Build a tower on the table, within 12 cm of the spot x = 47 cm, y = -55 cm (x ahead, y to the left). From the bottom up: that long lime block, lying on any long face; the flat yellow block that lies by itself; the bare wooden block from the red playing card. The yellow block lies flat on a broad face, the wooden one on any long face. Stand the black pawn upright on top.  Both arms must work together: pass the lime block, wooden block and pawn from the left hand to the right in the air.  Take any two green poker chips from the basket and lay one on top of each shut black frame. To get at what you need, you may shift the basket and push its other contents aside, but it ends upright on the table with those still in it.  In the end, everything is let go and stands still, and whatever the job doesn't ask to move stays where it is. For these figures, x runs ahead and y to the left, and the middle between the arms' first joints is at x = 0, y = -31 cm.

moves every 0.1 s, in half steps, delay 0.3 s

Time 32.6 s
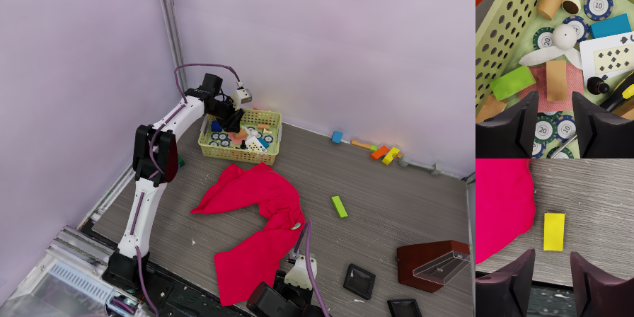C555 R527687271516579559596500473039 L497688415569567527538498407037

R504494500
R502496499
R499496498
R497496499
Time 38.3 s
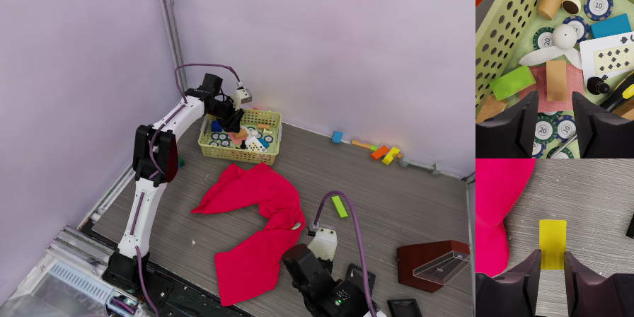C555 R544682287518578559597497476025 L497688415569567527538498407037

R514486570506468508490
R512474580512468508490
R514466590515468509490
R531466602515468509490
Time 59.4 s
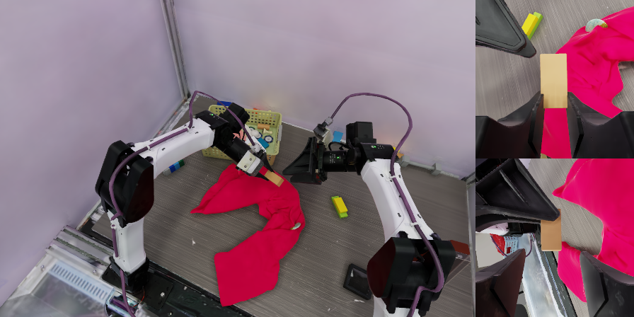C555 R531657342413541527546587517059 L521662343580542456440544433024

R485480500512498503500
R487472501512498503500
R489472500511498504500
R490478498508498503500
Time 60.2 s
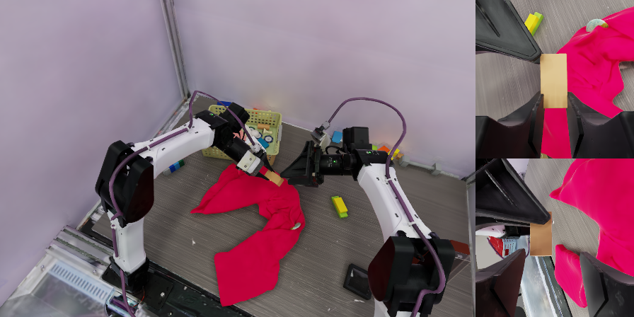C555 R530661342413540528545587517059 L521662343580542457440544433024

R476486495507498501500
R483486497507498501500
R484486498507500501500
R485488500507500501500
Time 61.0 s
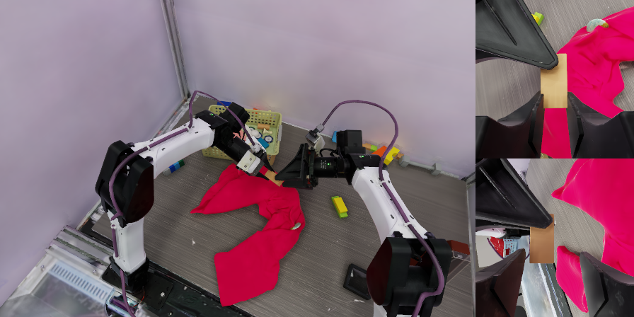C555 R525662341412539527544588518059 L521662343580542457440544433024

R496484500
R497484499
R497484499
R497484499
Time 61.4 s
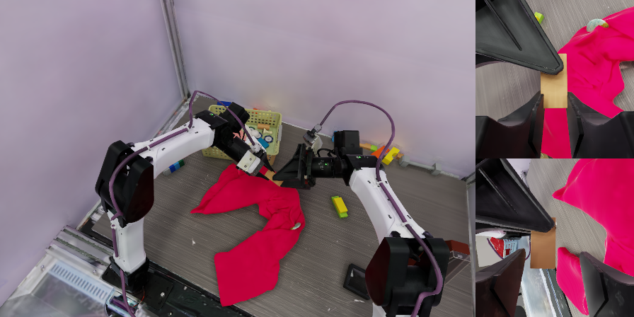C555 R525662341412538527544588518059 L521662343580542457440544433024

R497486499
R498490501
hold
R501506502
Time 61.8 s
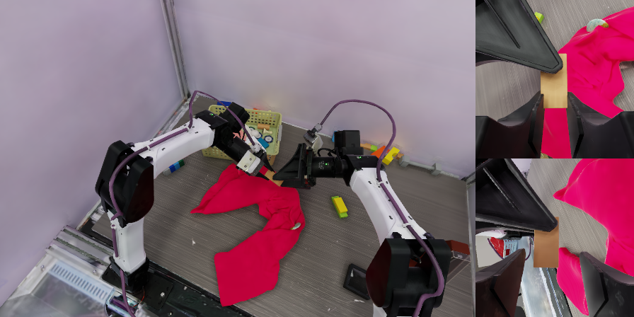C555 R524660341412538528544588520059 L521662343580542457440544433024

R501508502
R500508500
R500506500
R500506500
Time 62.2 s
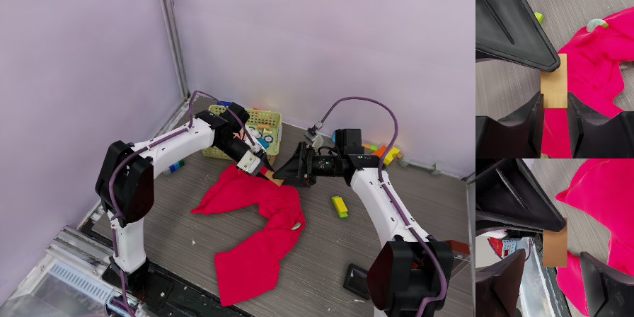C555 R524659341412538528544587521059 L521662343580542457440544433024

R500504500
hold
hold
hold
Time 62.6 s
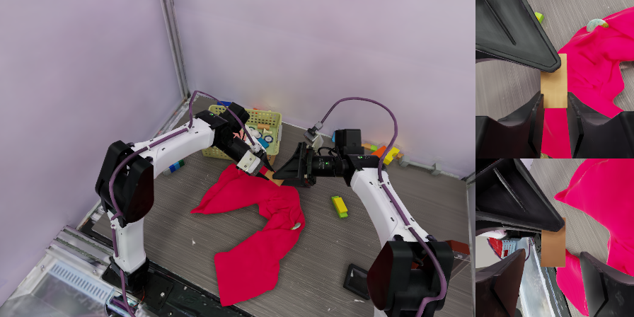C555 R524660341412538528544587520059 L521662343580542457440544433024

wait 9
R500502500498500501460
R500502500498500501460
R500502500500500500464
R500500500499500503491
R500502500499500503491
R500502500498500501491
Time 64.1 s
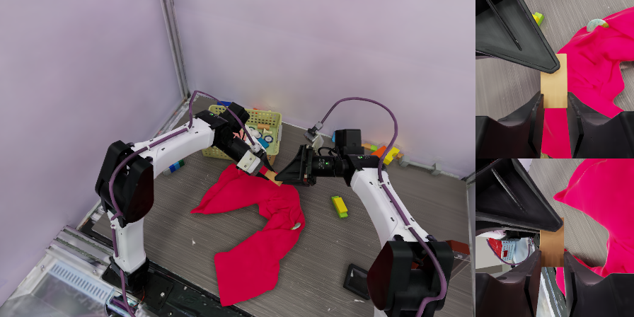C555 R524660341412539528545587520023 L521662343580542457440544433024

R499500498 L500500500500500500515
L500500500500500500515
L500500500500500500513
hold
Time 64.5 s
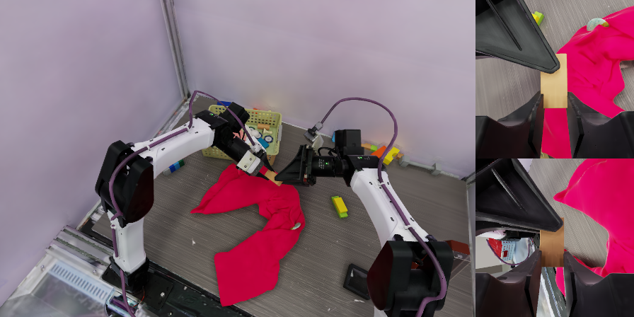C555 R524660341412538528545587520023 L521662343580542457440545433024

hold
hold
hold
R506498499 L493494503
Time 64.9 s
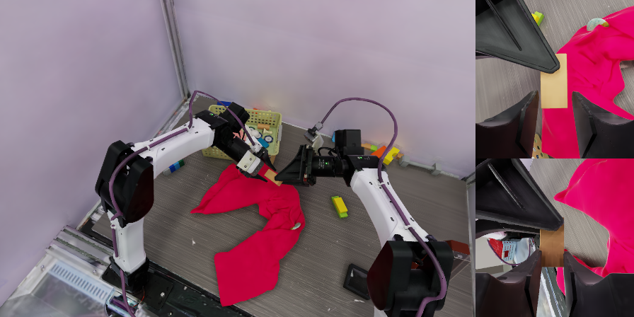C555 R524660341412538528544587520023 L521662343580542457440545433037

R512494501 L486488504
R531494501506502495490 L474480516496496502500
R548492505512504488490 L463474525493492503500
R571500503521508478490 L456480553487482506500
R591504503527514468490 L454490573481474506500
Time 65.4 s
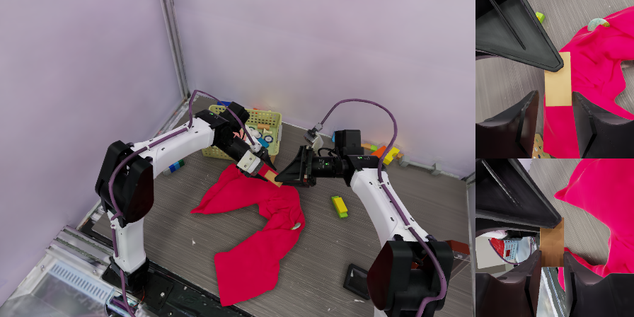C555 R524660340412539527544588518023 L521661343580542457440545434037

R597510501532516459490 L461508583475470507494
R594508495537518455490 L469530586466466511494
R574494500537514459490 L477542567464472512500
R572494505538514459490 L481542570463470510500
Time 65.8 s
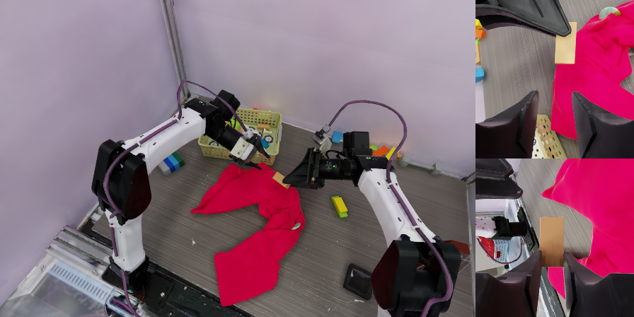C555 R534665340417545533553583519023 L514655354584542466448546428037

R577496511540514458490 L482534578465468509500
R574502513537514459490 L484528577470470507500
R583500513538516459490 L481530585470468507500
R586498516541516455490 L478536587467466508500
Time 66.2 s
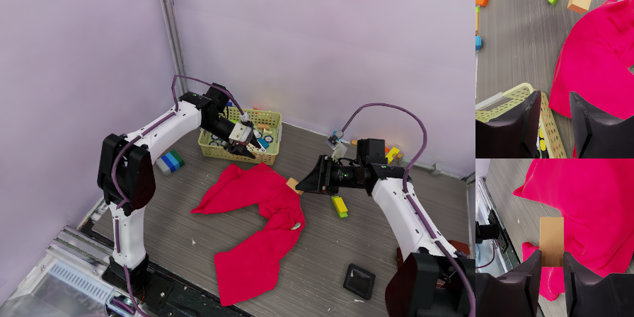C555 R542667337427554542566571524023 L511658364586542472457533416032

R579494515538514459490 L481534579469468509500
R584492517539516456490 L479538586469466509500
R588492520543516454490 L477540589468464512500
R582492516538516459490 L479538580472468510500
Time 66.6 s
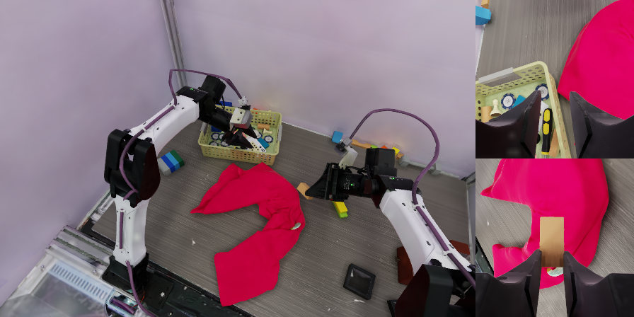C555 R551672335438560551577558525023 L509660376589541480469524408032

R590492519541518455490 L475542586470466511500
R598488522544518452490 L473546587467464510500
R584484521540516458490 L479540571474470510500
R590484521541518455490 L477552561473472512500
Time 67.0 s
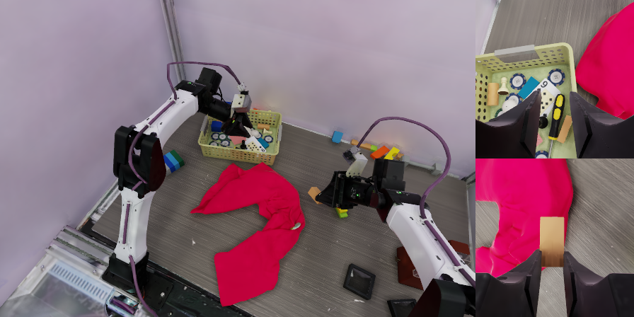C555 R559676334451563560586543526023 L507661387590542489482514403032

R595484526544518452490 L477562552473474514500
R580482523538516459490 L483554540477480512500
R577486525536516462490 L483572530480482518500
R570486528533514466490 L481580517480486520500
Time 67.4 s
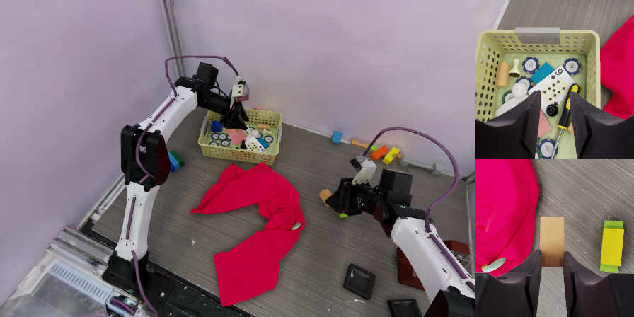C555 R568680333464563569593526525023 L505663398590544497493507401032

R563490522532512468490 L484582514485488520500
R556490521527510473490 L487578510487492519500
R547486523525510478490 L492572506488494518500
R540482526522508481490 L495564502489496516500
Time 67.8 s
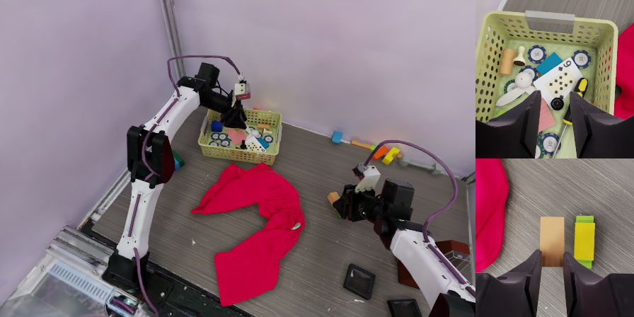C555 R574685332474561575596513523023 L504669401587550500498503400032

R534486522519508485490 L494560501491496515500
R533492520518508486490 L493556499492496512500
R532494517514506487490 L497550497493498510500
R531500515512506488490 L498554496492498510500
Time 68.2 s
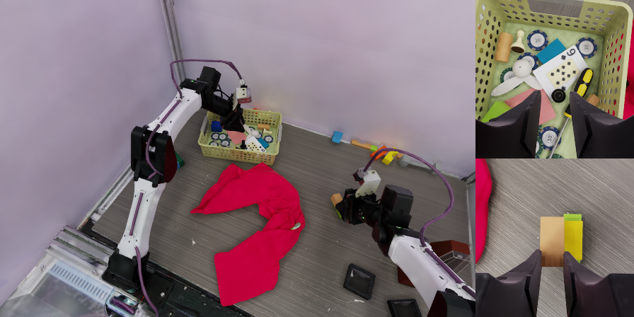C555 R576686333478558578597507522023 L502675402584555501501500400032

R529504516510506489490 L500556496492500510500
R528506514509506491490 L502556495492500510500
R527506512507506492490 L502554495491500509500
R527500512507506492490 L502546495493500508500
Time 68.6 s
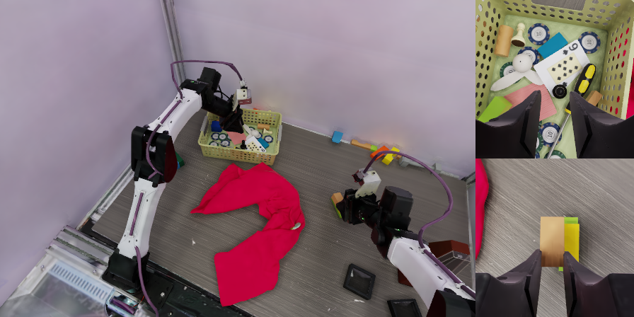C555 R577687334479556580597505522023 L502676403582557503503501400032

R527494512509506491490 L502540495494502505500
R525494513507506492490 L502538495494502505500
R522496510507506492490 L501536493494502505500
R517498508504504494490 L502534495494502505500
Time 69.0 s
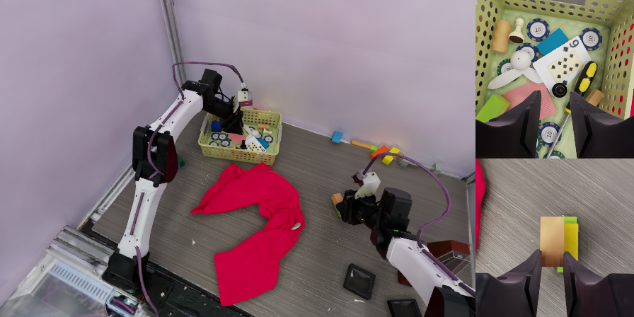C555 R577688334479556580597505522023 L502678403581558502503500400032

R509500505 L502522495
R505500502 L501506497
L500496500
L499490503
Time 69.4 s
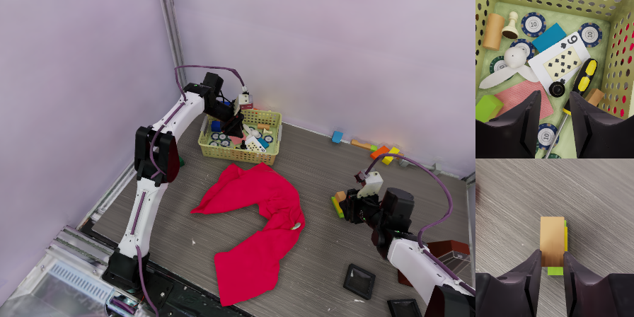C555 R580688335483554582598501520023 L502683402580560499502496400032

L499490503
L499492503
L499494503
L498496501
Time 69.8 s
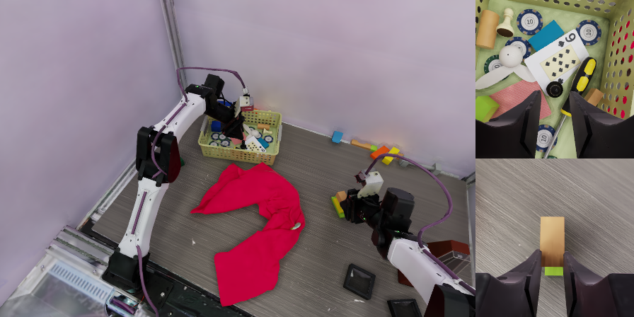C555 R580688335483554582598500520023 L502683402580560499502497400032

L498496501
hold
hold
R497500499 L500502500
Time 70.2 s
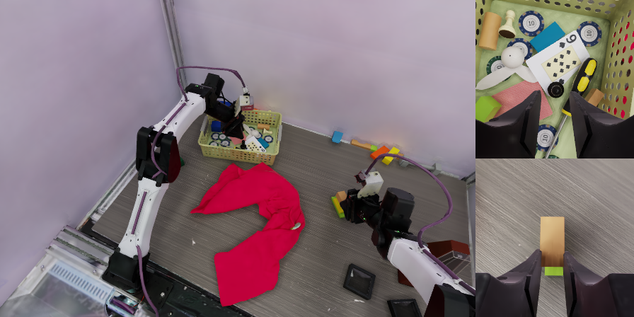C555 R580688335483554582598500520023 L502683402580560499502497400032

L499506498
R499504498 L501518497
R499508498 L500528496
R501512497 L501532497
R501516497 L503522501
R501516497 L504504505507498497500
R501514497 L505500506509498496500
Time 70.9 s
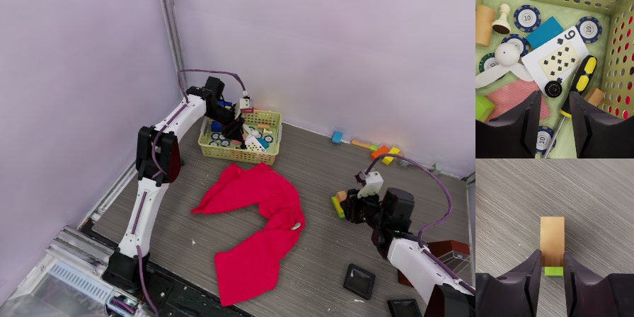C555 R581688335483554582598500520023 L502689401579561497502494400032

R499514498 L505498506507498497500
R499514498 L506490508509498496500
R498514496 L507486510509500496500
R498514496 L505492506507500497500
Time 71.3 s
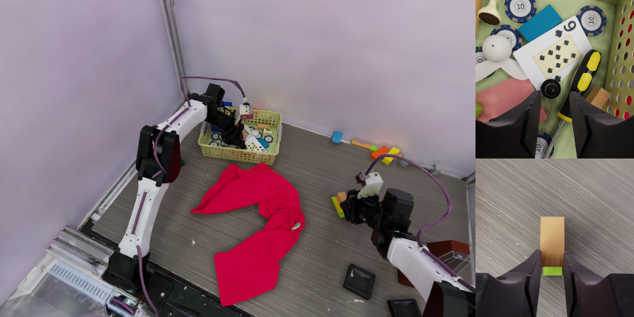C555 R581689335483555582598501519023 L501694400579561497502494400032

R498512496 L504490505
R498508496 L505494502
R497508497 L504494500
R497506497 L504494498
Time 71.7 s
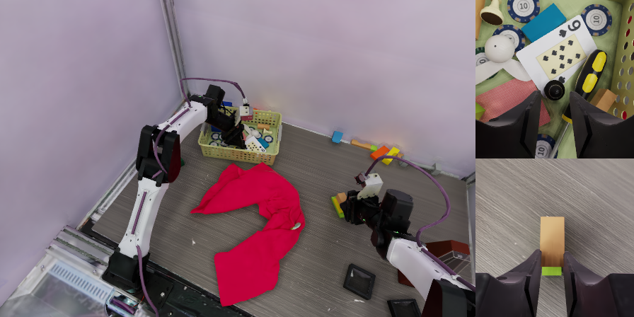C555 R581690335484555582598501519023 L502694402580561499502496400032

R497506497 L504494498
R497506497 L504492498
R497504497 L503494497
L503492497
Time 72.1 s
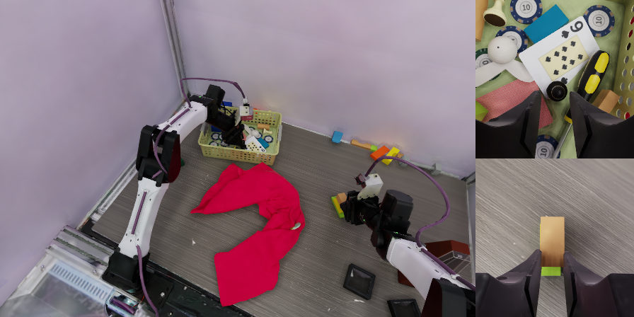C555 R582691335484555582598500519023 L502694402580560499502497400032

L504488498
L503480503
L503480503
L502484504
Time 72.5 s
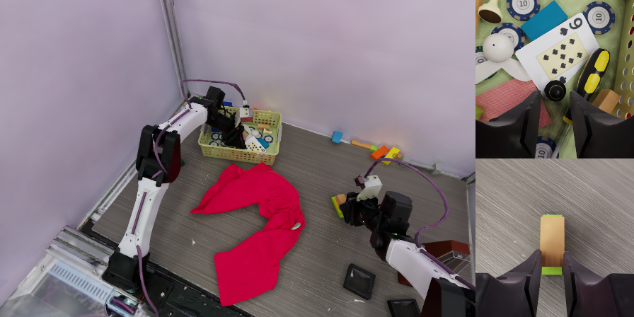C555 R581691335483554582598501520023 L502696401580561499501496400032

L501492502
hold
hold
hold
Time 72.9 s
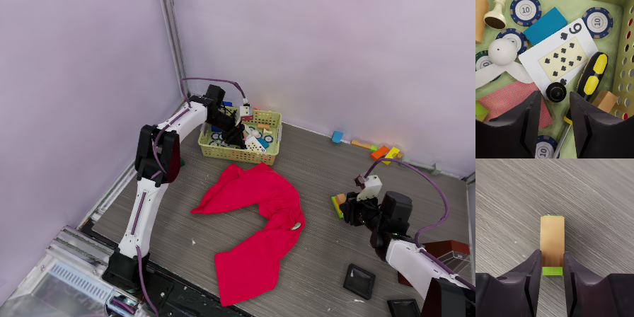C555 R581691335483554582598501520023 L502693402580560500501498400032

hold
R500500500500502500516 L500502500498498501476
R500500500500502500516 L500502500498498501476
R500500500500502500514 L500502500498498501483
hold
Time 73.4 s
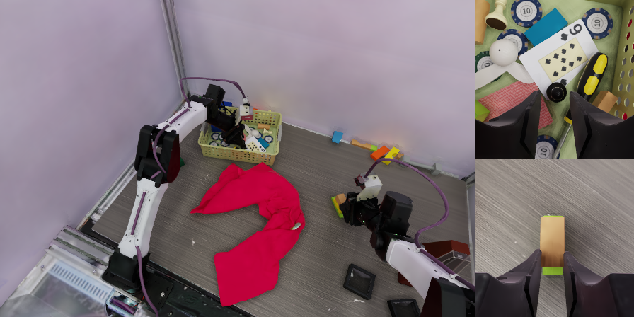C555 R581691335483554582598501520024 L502693402580560500501498400026

hold
hold
L500502500500500500504
R501488497 L500490500
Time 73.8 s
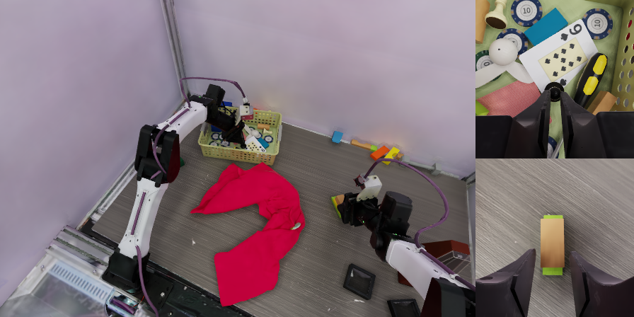C555 R581691335483554582598501520038 L502693402580560500502497400013

R502476495 L500478500501498497500
R502442490 L500442500499492494500
R502408486 L500406500500486491500
R503378488 L498366501503482488500
R505358496 L498342501504478485500
R495384502504492500519 L498356496502480486500
R478422501500486504519 L501380493499482487500
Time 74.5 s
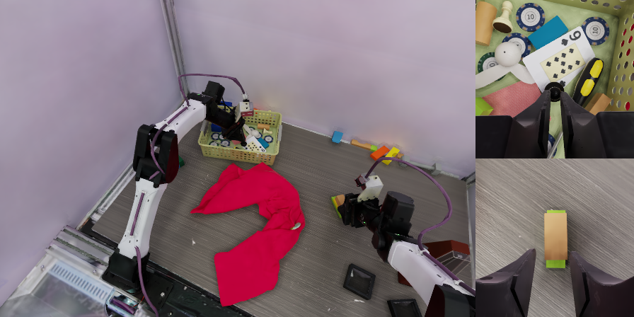C555 R581685333483555582598501520038 L503684402581558504507497400013

R451458504501472508514 L510424478496494491500
R428470510504460509500 L519456465495504494500
R411468520509452511500 L533476441496518495500
R404466530513448510500 L544484421495528494500
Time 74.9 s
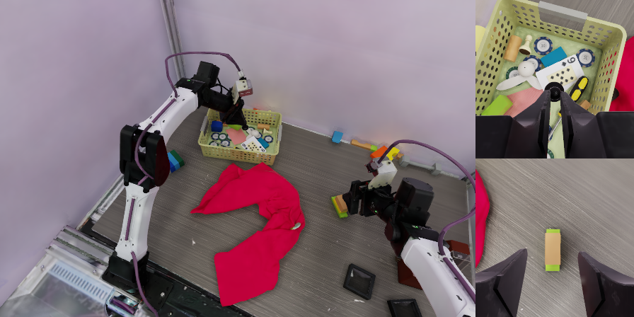C555 R579671334479552583597501524056 L503663401585552512515499401013

R416474527510454508500 L537490422495528494500
R421478524510456508500 L537494416495534494500
R427474524510458508500 L536496414497536493500
R426470525513458510500 L536496409497538493500
